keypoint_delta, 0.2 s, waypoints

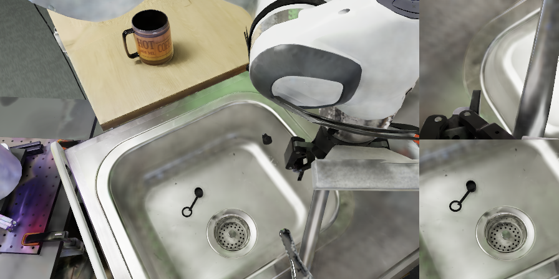R 202 515 249, 9 100 -3, -99 9 5, 87. Camera 610, 0 85 53, 100 0 0

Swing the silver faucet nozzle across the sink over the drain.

R423497512497504522488497494
